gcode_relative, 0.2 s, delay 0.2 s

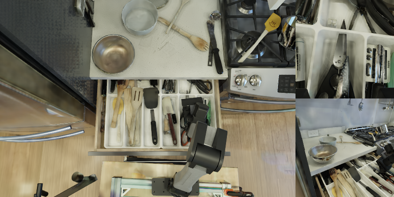R 308 -103 -99, 52 -6 -85, 9 -99 13, 30. Camera 149 123 1022, 23 0 -97, 0 -100 1

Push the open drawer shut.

G91 G1 X-1.5 Y0.5 Z20.5 A0.1 B0.2 C-0.3 S30.0
